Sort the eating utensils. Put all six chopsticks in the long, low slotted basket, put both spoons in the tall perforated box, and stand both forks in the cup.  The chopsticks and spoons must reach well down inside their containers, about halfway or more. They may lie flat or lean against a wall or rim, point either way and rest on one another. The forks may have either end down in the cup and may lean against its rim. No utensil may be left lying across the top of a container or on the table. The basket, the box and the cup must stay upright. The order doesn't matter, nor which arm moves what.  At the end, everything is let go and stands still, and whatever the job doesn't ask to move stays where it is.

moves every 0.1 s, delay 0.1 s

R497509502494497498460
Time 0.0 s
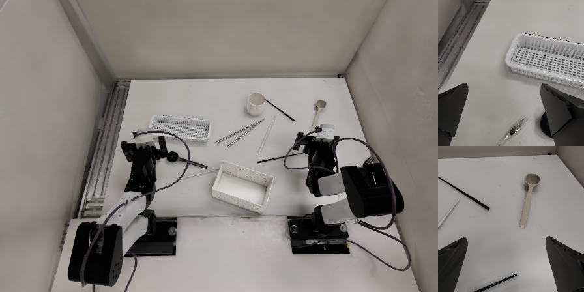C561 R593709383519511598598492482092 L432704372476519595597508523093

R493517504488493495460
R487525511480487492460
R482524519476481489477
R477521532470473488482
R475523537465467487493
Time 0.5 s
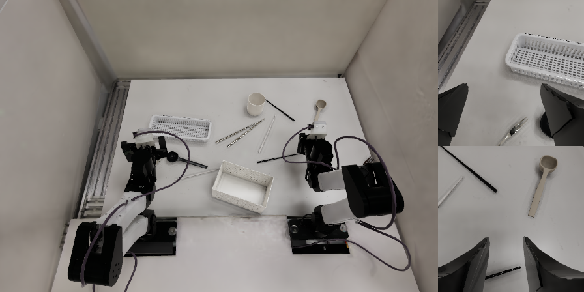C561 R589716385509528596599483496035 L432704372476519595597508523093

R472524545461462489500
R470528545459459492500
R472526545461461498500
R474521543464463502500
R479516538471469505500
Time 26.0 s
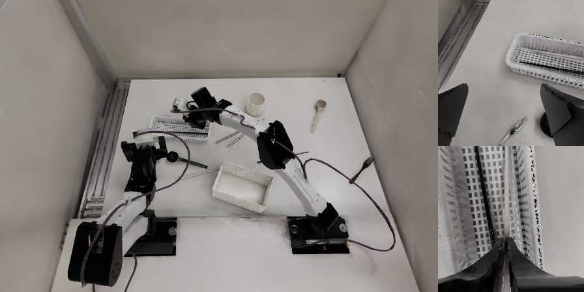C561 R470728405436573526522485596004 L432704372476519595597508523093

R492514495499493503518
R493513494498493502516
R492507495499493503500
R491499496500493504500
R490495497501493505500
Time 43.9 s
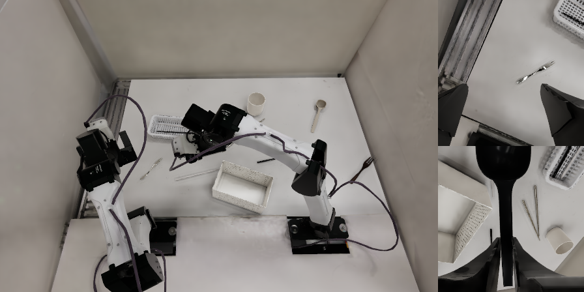C561 R502683350485596524457472586013 L413687347469568566591501542093

R573488474516458460490
R559502477513464467490
R547513481511470474490
R526532489508481486490
R508547497506490496490
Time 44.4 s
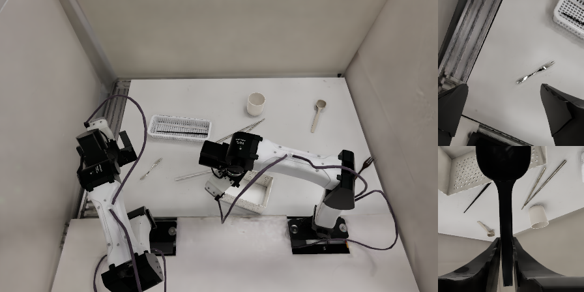C561 R523687340510593534416489553013 L413687347469568566591501542093

R500557502504496501490
R498560504504499503490
R499551503503499502490
R501542502503500501490
R502529502502500500490
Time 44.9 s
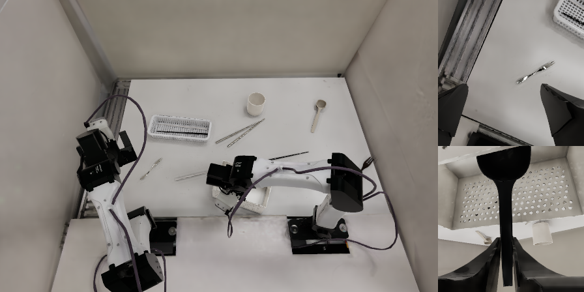C561 R525707339512593535414492551013 L413687347469568566591501542093

R506524501502500497490
R507516500501500497519
R507509500501500497519
R507505500501500497517
R507504500501500497500
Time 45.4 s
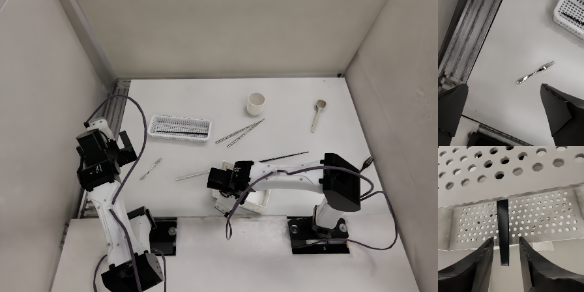C561 R525714339511593535414491551030 L413687347469568566591501542093

R508504500501500496500
R508504500501500496500
R508503500501500496500
R506502500501500497500
R504501499
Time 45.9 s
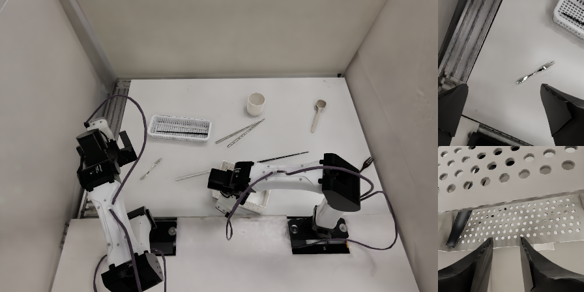C561 R526715339512592536414492551031 L413687347469568566591501542093

R502501499
hold
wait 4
R505493499499500498500
R509486497498500496500
R513469497498501495500
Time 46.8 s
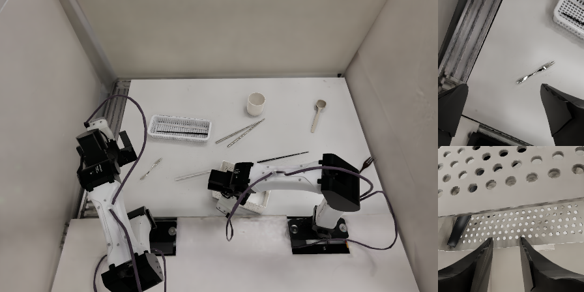C561 R527715339514592536414493550031 L413687347469568566591501542093

R512452497498502497500
R510437506500511506506
R513430514502521515506
R524442528504534523505
R533457539504545529500
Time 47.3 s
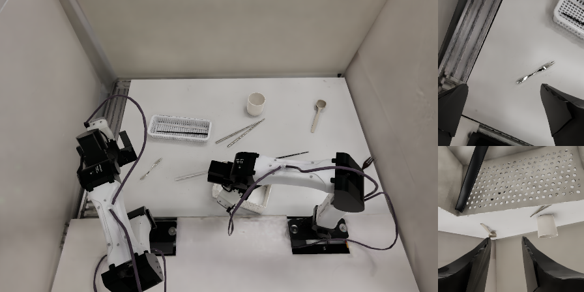C561 R529700341515592536418491557036 L413687347469568566591501542093

R542478546505551531500
R542490549506553533500
R542501551508554534500
R543508553509554535500
R542510555511554536500
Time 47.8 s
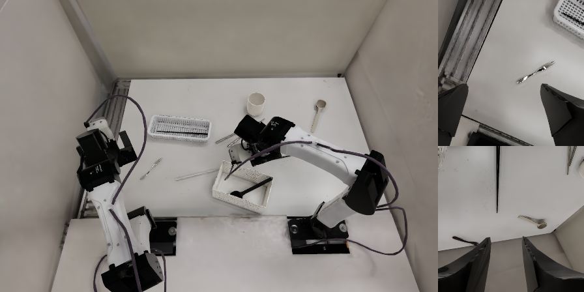C561 R549695359511593534474469592036 L413687347469568566591501542093

R540509557514554536500
R539507560517554536500
R539505562519554536500
R542506565521554535500
R544509567521554534500
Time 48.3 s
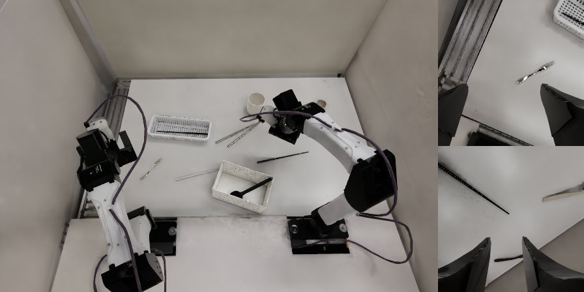C561 R572701378508591540549461578036 L413687347469568566591501542093

R546511569523554533500
R547509571525554533500
R550506573528554532500
R552503575531553531500
R551500574532549527500
